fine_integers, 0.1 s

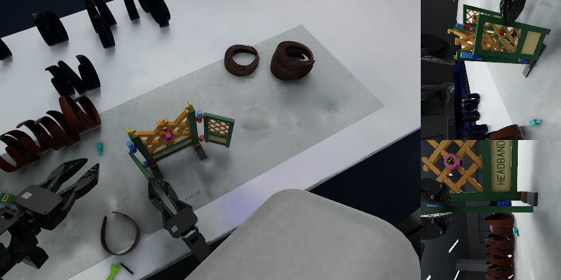R 379 96 158, 98 22 -1, -22 98 0, 10. L 452 204 284, 57 -64 -52, 74 67 -1, 30. Camera 165 21 872, 34 -17 -93, -44 -90 0
37897,9602,15758,-1699,15747,1752,1000,45176,20426,28427,8730,19709,-5075,2994

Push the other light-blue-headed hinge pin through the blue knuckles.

37830,10272,15747,-1274,15780,1325,0,45119,21875,28447,8093,20152,-4836,3038
